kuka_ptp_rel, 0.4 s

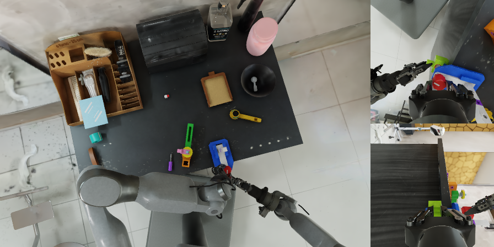R joints -13 22 -80 95 -50 9 54, 360 -85 -51, 37 93 0, -3 2 100, 18. L joints 132 69 -95 -118 39 -28 47, 387 -74 32, 28 -27 -92, 74 68 2, 36. Camera 421 114 1150, 12 1 -99, 14 -99 1

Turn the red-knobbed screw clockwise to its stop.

R: PTP_REL {A1 -0.06, A2 0.12, A3 -0.01, A4 -0.17, A5 0.00, A6 -0.02, A7 0.08}
R: GRIP(3.7)
L: PTP_REL {A1 -2.91, A2 -2.37, A3 3.79, A4 2.24, A5 19.87, A6 -9.89, A7 -23.03}
L: GRIP(21.3)
